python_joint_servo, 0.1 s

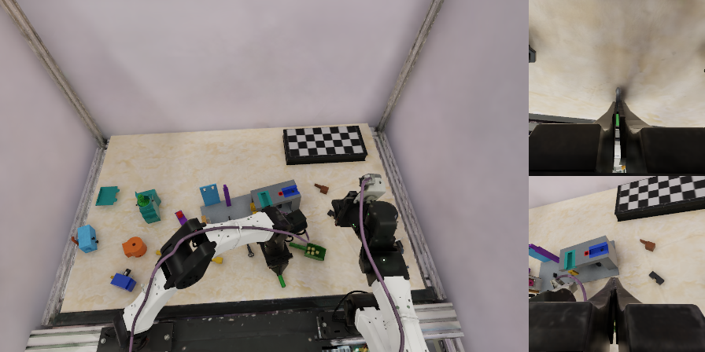R joints -2 37 32 -11 -13 14, 282 -270 228, 94 19 -30, 10 -95 -31, 0. L joints -62 135 106 -62 3 -77, 167 -103 14, -8 -1 -100, 26 -96 -1, 5. Camera -131 -43 983, 56 -3 -83, -6 -100 0
right.servo_j([-0.043, 0.646, 0.555, -0.199, -0.229, 0.247])
right.gripper.move(0.000)
left.servo_j([-1.075, 2.358, 1.857, -1.088, 0.060, -1.349])
left.gripper.move(0.005)

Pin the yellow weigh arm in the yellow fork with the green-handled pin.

right.gripper.move(0.040)
left.servo_j([-1.073, 2.335, 1.897, -1.151, 0.064, -1.346])
left.gripper.move(0.000)
